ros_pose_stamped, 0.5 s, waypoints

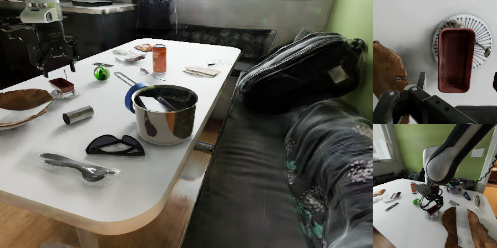R 573 314 82, -1 -1 -100, 100 1 -1, 87. Camera 272 -507 356, 66 56 -50, 66 -75 4
pose: {position: {x: 0.5727, y: 0.3140, z: 0.0825}, orientation: {x: 0.703, y: 0.711, z: -0.008, w: 0.001}}
gripper: {position: 0.0866}

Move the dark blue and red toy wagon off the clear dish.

pose: {position: {x: 0.5735, y: 0.3129, z: 0.0403}, orientation: {x: 0.702, y: 0.712, z: -0.003, w: -0.001}}
gripper: {position: 0.0861}
